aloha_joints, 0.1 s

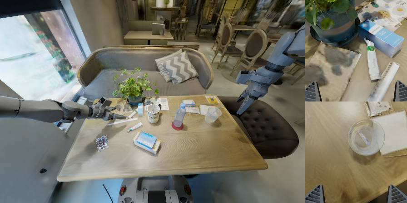R joints 87 -68 -156 -92 33 -37 64, 472 -489 233, 0 0 -100, 88 -48 0, 94. L joints -55 72 154 -105 -72 -2 1, 549 263 79, 56 -39 -73, -64 -76 -8, 111. Base. Camera 58 23 685, 71 0 -70, -1 -100 0
[-0.957, 1.260, 2.690, -1.833, -1.265, -0.038, 0.009, 0.93, 1.521, -1.183, -2.715, -1.605, 0.579, -0.650, 1.111, 0.79, 0.000, 0.000, 0.000]

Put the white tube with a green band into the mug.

[-0.876, 1.288, 2.686, -1.836, -1.252, -0.161, 0.034, 0.94, 1.521, -1.183, -2.715, -1.605, 0.579, -0.650, 1.111, 0.80, 0.000, 0.000, 0.000]
